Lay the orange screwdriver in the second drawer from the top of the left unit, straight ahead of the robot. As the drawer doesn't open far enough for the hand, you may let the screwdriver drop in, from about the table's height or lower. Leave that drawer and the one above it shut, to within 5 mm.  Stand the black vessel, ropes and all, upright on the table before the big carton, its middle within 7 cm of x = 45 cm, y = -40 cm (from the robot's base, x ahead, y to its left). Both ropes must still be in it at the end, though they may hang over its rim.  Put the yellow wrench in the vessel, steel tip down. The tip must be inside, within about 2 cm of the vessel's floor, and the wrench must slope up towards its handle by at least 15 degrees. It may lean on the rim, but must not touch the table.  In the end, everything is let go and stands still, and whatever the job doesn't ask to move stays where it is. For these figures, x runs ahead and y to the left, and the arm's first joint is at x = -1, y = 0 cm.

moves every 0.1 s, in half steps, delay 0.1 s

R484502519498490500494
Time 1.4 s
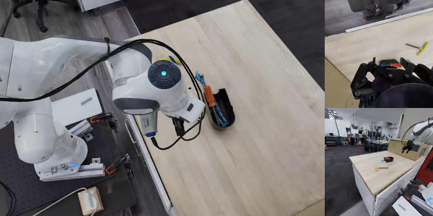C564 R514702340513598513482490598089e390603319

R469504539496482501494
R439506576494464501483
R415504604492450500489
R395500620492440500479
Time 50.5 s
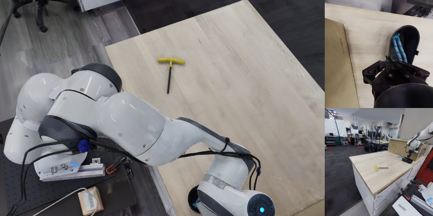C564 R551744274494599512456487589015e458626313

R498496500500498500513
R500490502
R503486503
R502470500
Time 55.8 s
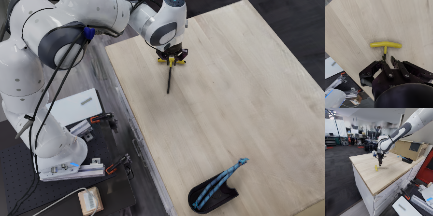C564 R510744425500600501600500491028e434615358

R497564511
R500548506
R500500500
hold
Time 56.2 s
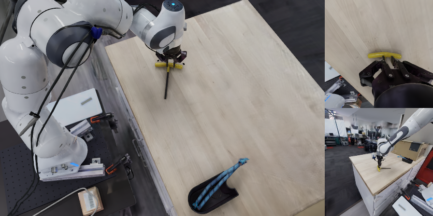C564 R510748426500600501600500490028e436617360

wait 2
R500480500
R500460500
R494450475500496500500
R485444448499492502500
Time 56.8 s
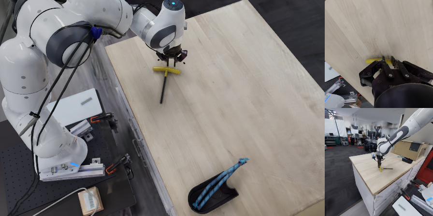C564 R511746427501600502600499490028e435616359

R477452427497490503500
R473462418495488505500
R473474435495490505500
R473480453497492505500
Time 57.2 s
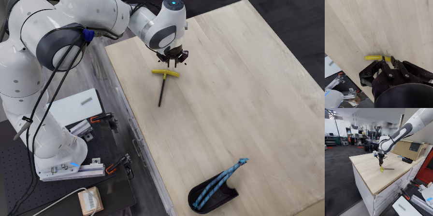C564 R511742420501600501600499493028e433613355

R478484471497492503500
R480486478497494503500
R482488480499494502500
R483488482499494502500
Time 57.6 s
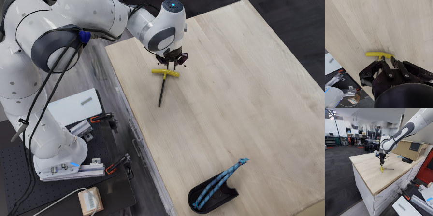C564 R510741418501600501600499494028e431612353

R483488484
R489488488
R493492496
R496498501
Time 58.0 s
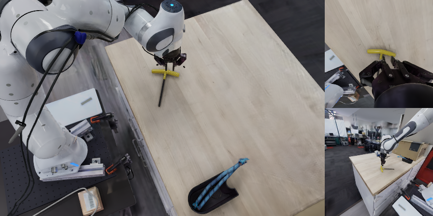C564 R508739416500600500600500496028e430611352

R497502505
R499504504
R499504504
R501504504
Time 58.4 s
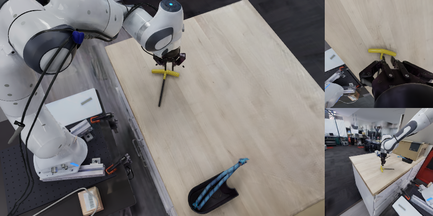C564 R508739416500600500600500497028e429611352

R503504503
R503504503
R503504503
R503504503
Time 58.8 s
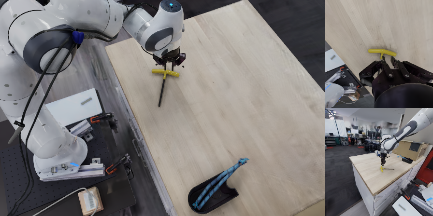C564 R508740416500600500600500496028e429611352

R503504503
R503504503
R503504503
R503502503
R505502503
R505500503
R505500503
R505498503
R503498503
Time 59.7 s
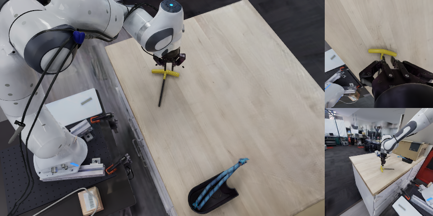C564 R508740416500600500600500496028e430611352

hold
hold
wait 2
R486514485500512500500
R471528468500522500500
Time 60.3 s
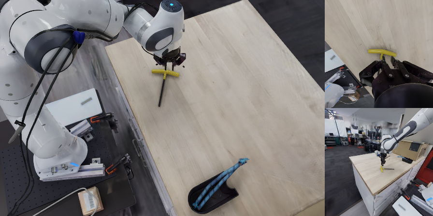C564 R508740416499600500600501496028e430611352

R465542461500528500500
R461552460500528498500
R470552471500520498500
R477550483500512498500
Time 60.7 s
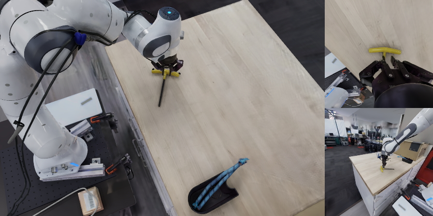C564 R504747411499600500599501485028e430611352

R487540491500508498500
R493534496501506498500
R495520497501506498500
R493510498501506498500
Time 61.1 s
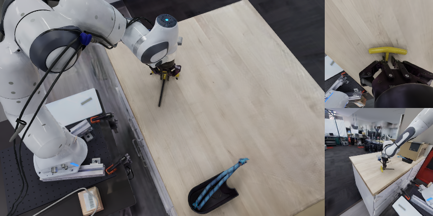C564 R503752411499600500599501484028e432612354

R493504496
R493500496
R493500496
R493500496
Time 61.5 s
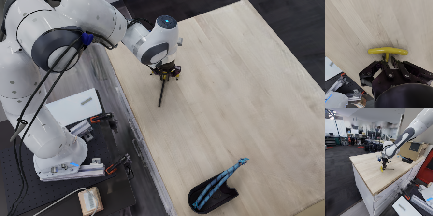C564 R504753411499600500599501483028e432613354

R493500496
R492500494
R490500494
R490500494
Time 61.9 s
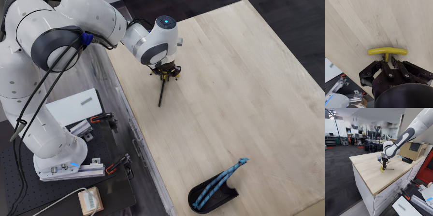C564 R504753411500600501598500481028e432612354

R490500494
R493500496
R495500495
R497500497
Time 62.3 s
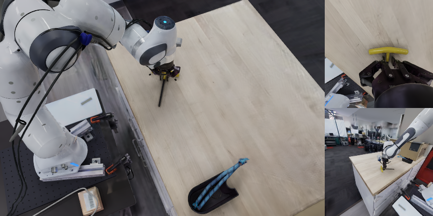C564 R503753411500600501598500481028e431612354

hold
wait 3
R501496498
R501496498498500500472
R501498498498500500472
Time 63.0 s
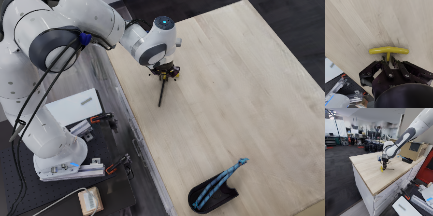C564 R502752411500600501598500481025e431612354

R501498498498500500475
R501492498498500500485
R503492497498500500489
R503492497498500500489
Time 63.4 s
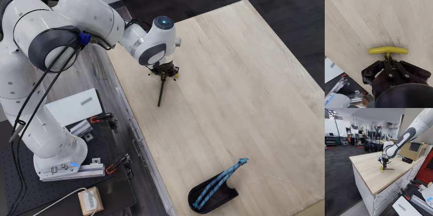C564 R502752410500600500598500481011e431612353

R503492497498500500489
R503492497
R503478497
R504464499
R504428501500498500490
R506398500
R513382472501480498490
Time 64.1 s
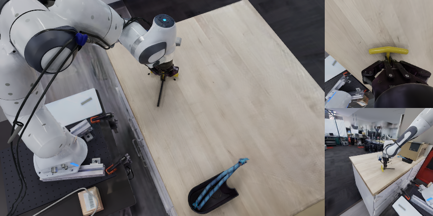C564 R501747409499600499598501481011e428610350

R519380444501464498490
R523394412504448499490
R523410389504440499490
R522424379504436499490
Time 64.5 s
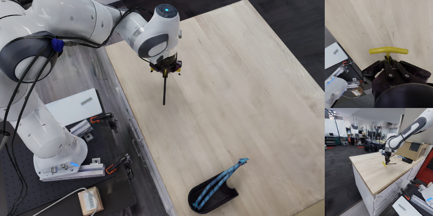C564 R505732399499600499600501500011e420606342

R520430377502434500490
R517430380502432500490
R518428384502432500490
R520430383504432499490
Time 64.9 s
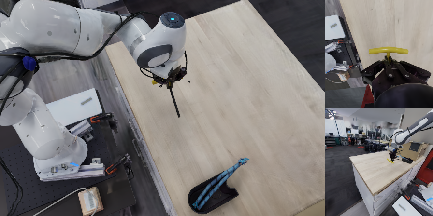C564 R508723380499600499595502531011e413603332

R521434381504432501490
R523444374505432503490
R524452370505432505490
R527466363506432509490
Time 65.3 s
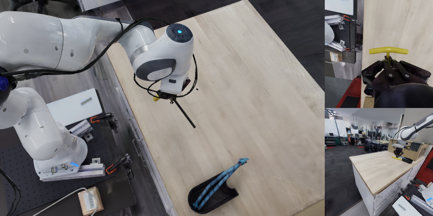C564 R510715361496600500580503560011e408602325

R532474360507434513490
R537480356508434516490
R543484355508434516490
R549488355509436518490
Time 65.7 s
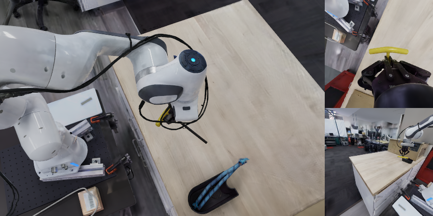C564 R511713338488599501557506582011e409602322

R554494358507436519490
R558496357507436519490
R561498358507436521490
R562498356507436521490
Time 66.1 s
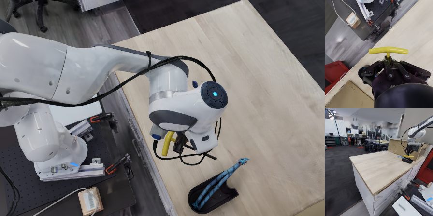C564 R514712315479598500529507595011e416604323

R564498355507436521490
R566498355507436521490
R565500353507436521490
R565508357507438521490
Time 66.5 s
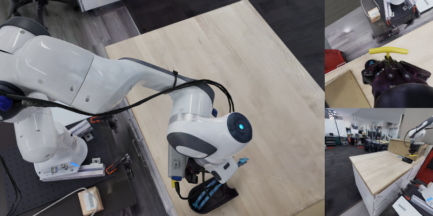C564 R518711293469595495499505600011e429607325

R563516360507440521490
R555542399506456515490
R546566437505470511490
R538556472503482505490
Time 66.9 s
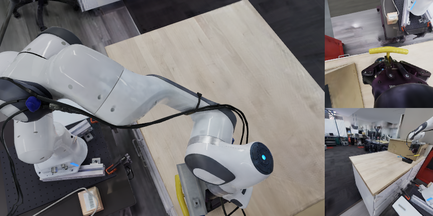C564 R521715276463592489477502597011e440612326

R539538490502488501490
R541518498503492497490
R541506498504492493490
R539504498504494493490
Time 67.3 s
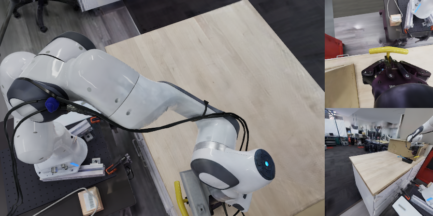C564 R522720275460591488474502597011e445615326

R535504499504494493490
R531506498505496495490
R520508497
R511508495
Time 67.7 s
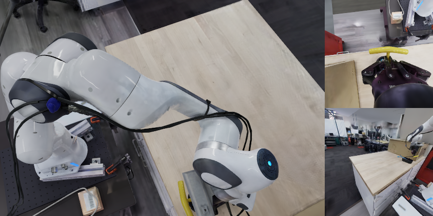C564 R525719275463592489472500596011e446615326

R505506497
hold
hold
R499496502
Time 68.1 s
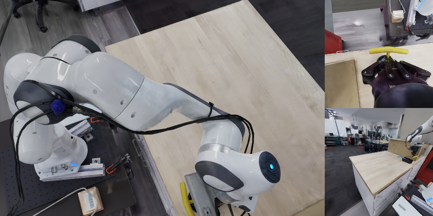C564 R526721275463592489472500596011e448616326

R497496503
R496498501
R496498501
R496498501
R496498501
R496498501
R496498501
R496498501
R496498501
R496498501
R496498501
R496498501
R494522501
R492548500
R492572500
R495588497498500500490
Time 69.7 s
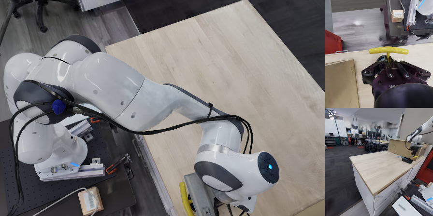C564 R525724275463592490472500596011e448617326

R500580498
R503570497
R508552498
R510542498
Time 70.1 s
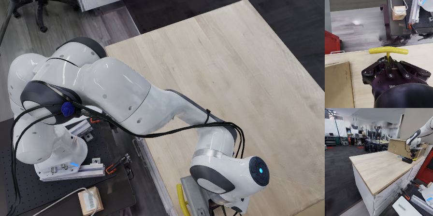C564 R524733275462592489472500596011e450618326

R510528498
R509522496
R507518496
R508516498
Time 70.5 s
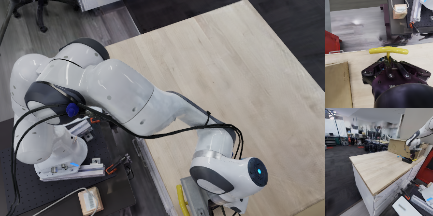C564 R524735275462592489472500596011e451619326

R508516498
R508516498
R508514498
R505510497
R504506499
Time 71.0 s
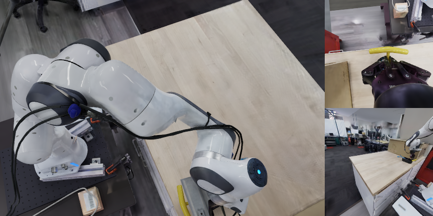C564 R525737275463592489472500596011e452619326

hold
R504496499
R504496499
R504496499
hold
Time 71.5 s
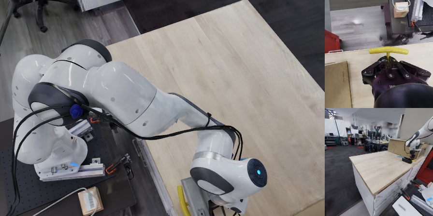C564 R525737274463592489472500596011e453620326

hold
hold
R498500500500500502515
R498500500500500502515
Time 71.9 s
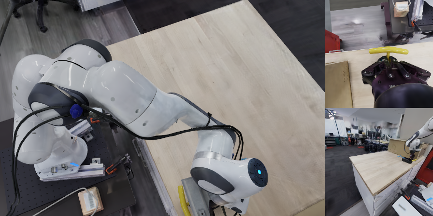C564 R525737274463592488472501596011e453620326

R498500500500500502515
R496500501500500502507
R494500501
R494500501
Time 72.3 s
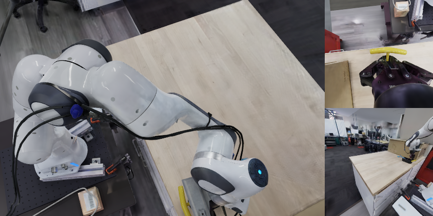C564 R526737274463592488472501596026e453620326

R503486503
R509472504
R525444508501498498505
R538420511502496493505
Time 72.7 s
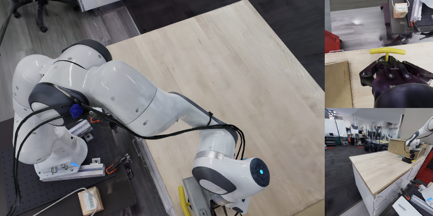C564 R527734275462592489472500596027e452620326

R556406519509488477527
R569400526515482463523
R570400532521476453540
R572402531523472446534
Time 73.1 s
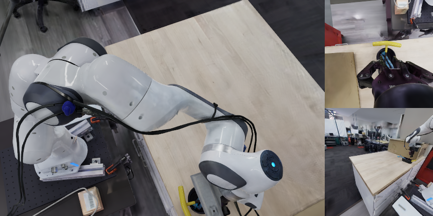C564 R537721278475596491467500594052e449617325

R558420524521474451536
R541438523516478459527
R519468516510484473518
R503488514506490482509
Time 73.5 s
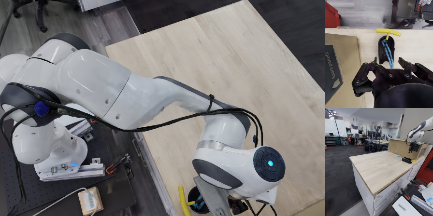C564 R547710280495600498458500591089e442613324

R496500509503492489500
R494504508502494493500
R493504506502494493500
R493502504500494494500
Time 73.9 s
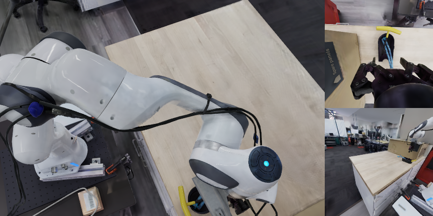C564 R547710281497600499457500590089e440612323

R493500504500494494500
R493498504
R495496503
R496496501
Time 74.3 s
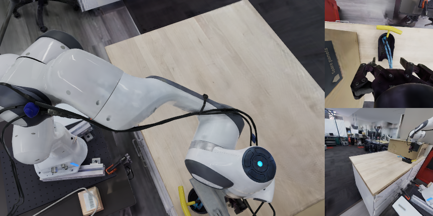C564 R546710281500600500455500589089e439611323

hold
hold
R503504497
R503504497
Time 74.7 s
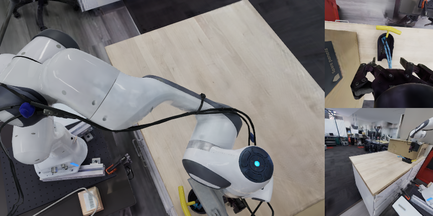C564 R546710281500600500455500589089e438610323

R503502497
R503502497
R503502497
R503502497
R503502497
R503502497
R503502497
R503502497
R504500499
hold
R504498499
hold
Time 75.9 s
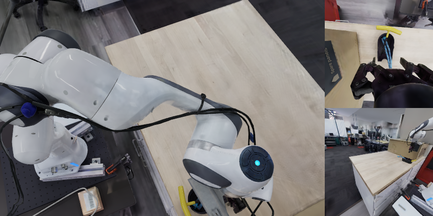C564 R546710281500600499454501589089e438611323

hold
hold
hold
hold
